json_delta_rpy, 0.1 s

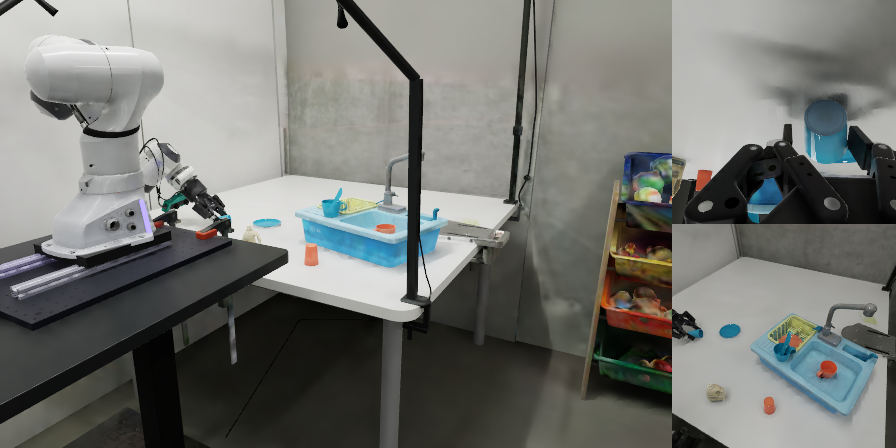R 554 218 23, 18 -69 -70, 97 25 0, 54. Camera -643 -901 468, 84 47 -28, 49 -87 0

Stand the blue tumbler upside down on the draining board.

{"arm": {"grip": 0.61}}
